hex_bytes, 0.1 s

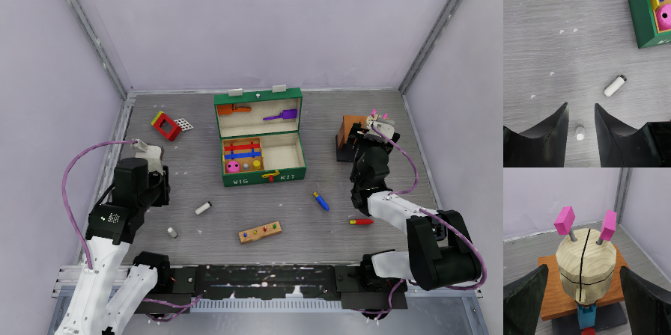R 337 732 550, 35 -10 93, 94 -2 -35, 71. L -260 742 367, 5 64 77, 100 1 -8, 24. Camera 955, -2 87 50, 100 2 0

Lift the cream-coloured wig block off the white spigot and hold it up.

8008008008008008002BC800800800800800800BAC
